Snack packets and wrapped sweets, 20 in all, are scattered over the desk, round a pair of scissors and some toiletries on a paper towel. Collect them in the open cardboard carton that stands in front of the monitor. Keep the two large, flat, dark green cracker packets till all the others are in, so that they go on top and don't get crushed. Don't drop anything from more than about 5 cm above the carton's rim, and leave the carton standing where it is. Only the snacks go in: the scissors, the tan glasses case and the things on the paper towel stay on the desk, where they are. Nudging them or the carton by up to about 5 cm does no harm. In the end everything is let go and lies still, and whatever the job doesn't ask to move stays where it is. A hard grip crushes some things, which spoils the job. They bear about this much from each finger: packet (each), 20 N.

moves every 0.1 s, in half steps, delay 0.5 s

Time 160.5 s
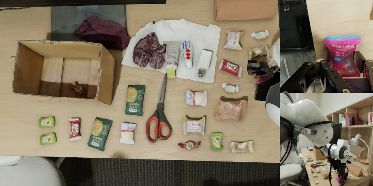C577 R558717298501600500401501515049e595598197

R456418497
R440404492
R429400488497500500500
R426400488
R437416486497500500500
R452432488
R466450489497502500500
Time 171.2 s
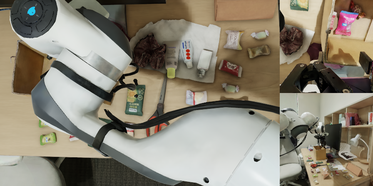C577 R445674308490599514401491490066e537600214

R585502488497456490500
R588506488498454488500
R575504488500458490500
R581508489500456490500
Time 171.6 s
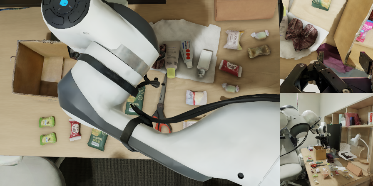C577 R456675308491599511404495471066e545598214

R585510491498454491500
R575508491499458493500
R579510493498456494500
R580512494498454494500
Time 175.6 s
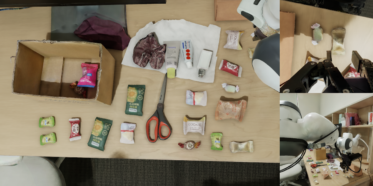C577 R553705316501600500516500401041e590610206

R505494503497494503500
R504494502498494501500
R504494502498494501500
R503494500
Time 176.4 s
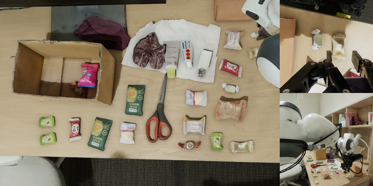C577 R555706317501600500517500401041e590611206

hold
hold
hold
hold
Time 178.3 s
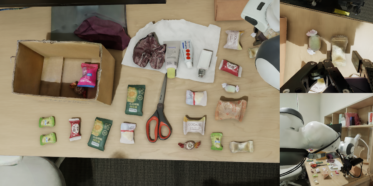C577 R554714316498600497518498402041e591616207

R503508513506504495500
R503508513506504495500
R503508513506504495500
R502506512505504496500
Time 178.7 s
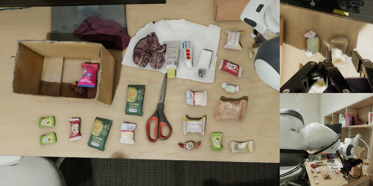C577 R554716315498600497518497402041e591617207

R501502507505504496500
R503498503
R503498500
R505498496
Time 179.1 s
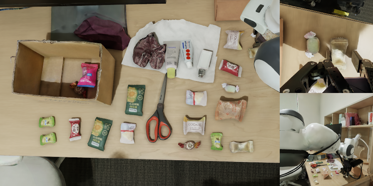C577 R554717316499600498517498402041e590617207

R505498496
R505498496
R502498496
R501498494
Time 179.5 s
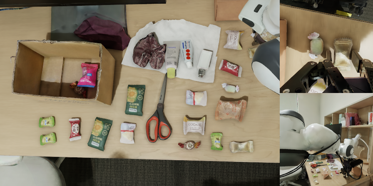C577 R554717317499600500515500401041e590617208

R499498496
R499498496
R497498497
R497498497
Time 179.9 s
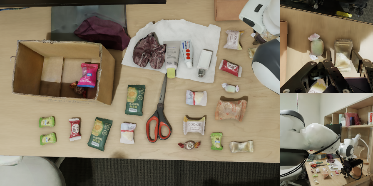C577 R555717317500600500515500401041e590617208

hold
hold
hold
hold
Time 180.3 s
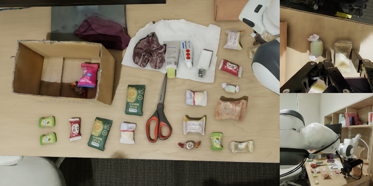C577 R555717317501600500516500401041e590617208

R502500499500500503489
R502500499500500503489
R499500498500500503491
hold
R496502498
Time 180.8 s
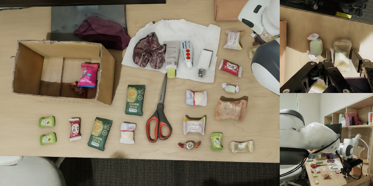C577 R555717317501600500516500401040e590616208

R496502498
R494490499
R494478499
R492452499
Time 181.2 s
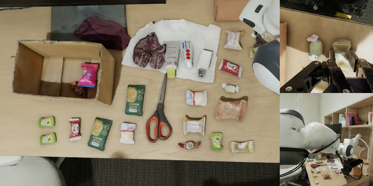C577 R555717317501600500515500401030e590616207

R492428499
R481414495
R472408487
R449408482496498498500
R430410477499500498500
R431424478
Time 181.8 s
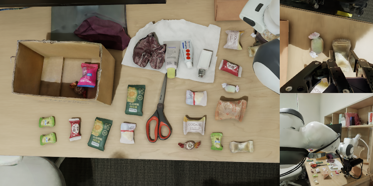C577 R554713318499600501515501401030e590614207

R441436478499500498500
R459452481
R473464486
R487476490
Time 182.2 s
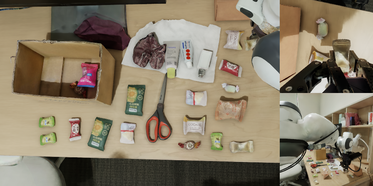C577 R546700318497600503516504401030e589609206

R497484493
R503488495
R505488496
R505488496
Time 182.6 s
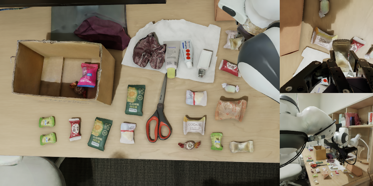C577 R537693316496600505517505402030e588605205

R505488496
R504488499
R503490503
R501494504
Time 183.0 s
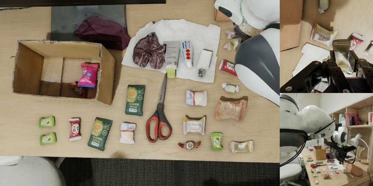C577 R536692315496600505517505402030e588604205

R499498506
R499502506
R500502503
R500504503
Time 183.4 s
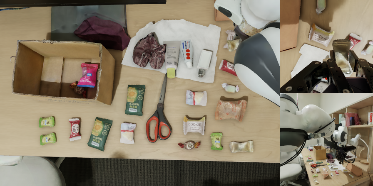C577 R537691314497600503516503401030e588603205

R500506500
R500506500
R500506500
R500506500
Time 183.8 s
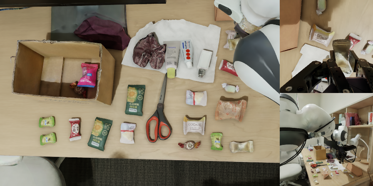C577 R537690315498600503516503401030e587603205

R498504501
R498504501
R498504501
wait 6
R474492500
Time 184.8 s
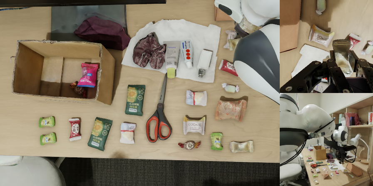C577 R537691315498600502516502401030e587603206

R449486497
R423480493501500502500
R407474493504502502500
R407470490
R409468489504504502500
R413466488507504502500
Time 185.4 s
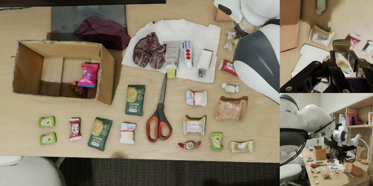C577 R535691315498600502517503401030e586603206

R416466488507504502500
R416466488507502502500
R416466488510502502500
R416466488510502502500
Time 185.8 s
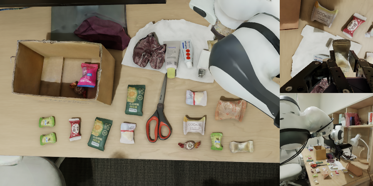C577 R520688314496600503517504402030e581603208

R416466488510504502500
R415466487508504501500
R417466487510504500500
R417464490511502501500
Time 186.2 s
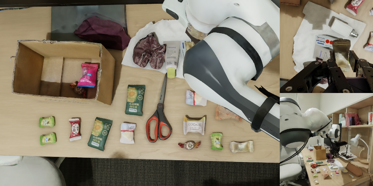C577 R506685312493600505517506402030e576602210

R417464492511502501500
R419464496511504501500
R418464497511504501500
R416462498511504501500
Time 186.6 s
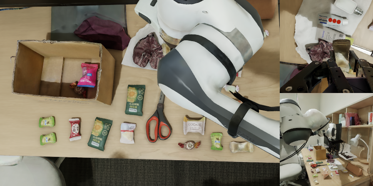C577 R491681311490599507516508402030e571602212

R418462500511504501500
R417464502513504500500
R417466502513504500500
R418468504514504502500
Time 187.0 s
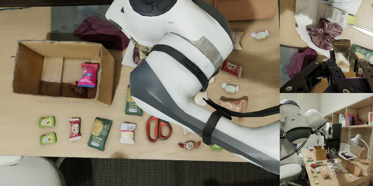C577 R477678308488599509516511402030e565601213

R417472505514504502500
R417476505514504502500
R417480505511504501500
R415488507511504501500
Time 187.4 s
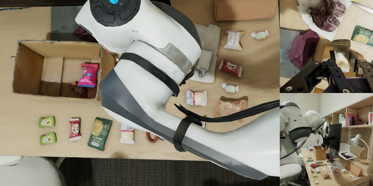C577 R463674306486598512516514402030e558601215

R412494509513504503500
R411500510513504503500
R411510510511504504500
R416520511511504504500
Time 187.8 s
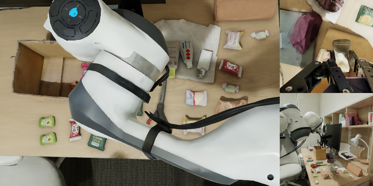C577 R448671304484598515516518403030e549601215

R423524513509504505500
R442522514508506504500
R453520515507506505500
R463516517505504503500
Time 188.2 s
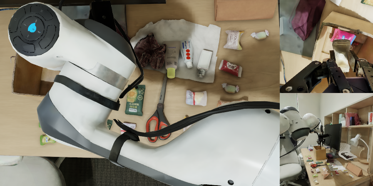C577 R434670303483597519516521404030e540602215

R469514515507504502500
R473512517507504502500
R476512514506504501500
R486510514504504502500
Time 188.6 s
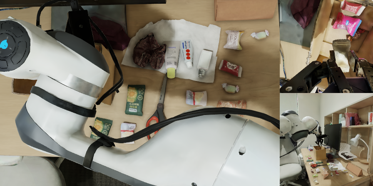C577 R424673302481596521515524404030e532605215

R486510514504504502500
R487510513
R486512511
R484512513
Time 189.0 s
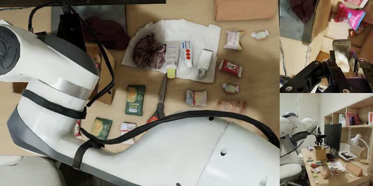C577 R419674302481596522515525404030e527607215

R489510512
R494508512
R500508513
R504508515
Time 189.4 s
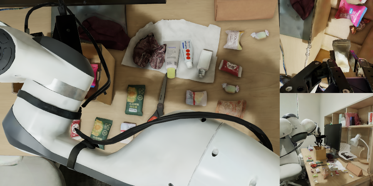C577 R417674302480596522514525404030e525609214

R506508513
R504508512
R502506509
R499504506
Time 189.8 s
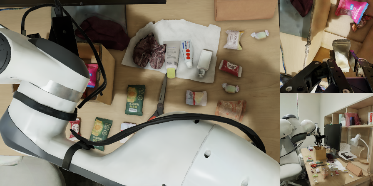C577 R415675302480596522514525404030e523609214

R498502504
hold
hold
hold
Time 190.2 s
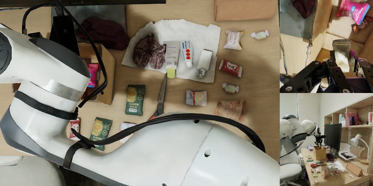C577 R416675303481595523514526404030e523610214

hold
R500498500500500500520
R500498500500500500520
R520494502500500500517
